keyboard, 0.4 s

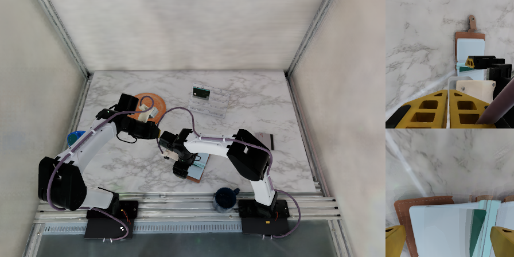R -22 931 352, 1 100 0, 39 0 92, 74. L -137 801 437, 61 78 15, 77 -54 -33, 0. Camera 954, 1 86 51, 100 -1 0

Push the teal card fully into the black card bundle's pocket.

R> a2 w1 q1 x1 L> a18 r5 s13
